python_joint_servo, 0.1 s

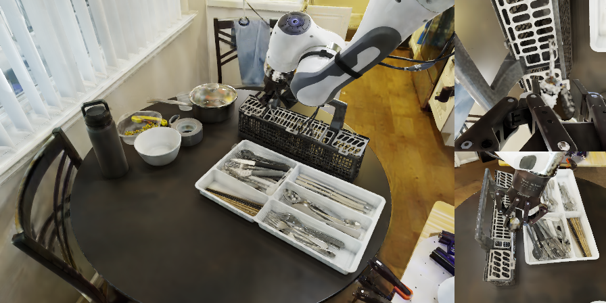R joints -18 21 2 -115 -42 158 30, 673 -199 223, 36 -36 -86, 19 93 -31, 38. Camera 201 548 742, 51 -57 -64, -76 -65 -1
arm.servo_j([-0.310, 0.360, 0.042, -2.011, -0.740, 2.763, 0.516])
arm.gripper.move(0.038)

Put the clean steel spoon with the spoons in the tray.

arm.servo_j([-0.330, 0.258, 0.095, -2.029, -0.633, 2.655, 0.401])
arm.gripper.move(0.000)
